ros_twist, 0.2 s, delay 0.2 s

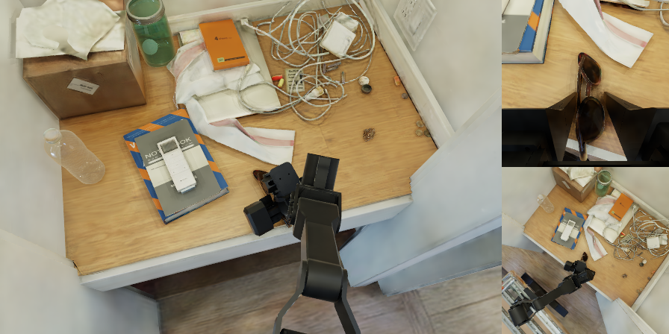R 416 -100 17, 53 20 -82, 33 -94 -1, 40. Camera 148 7 775, 42 -7 -91, -17 -99 0

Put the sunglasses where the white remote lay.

twist: {linear: {x: 0.030, y: 0.020, z: -0.008}, angular: {x: 0.01, y: 0.00, z: 0.02}}
gripper: {position: 0.037}
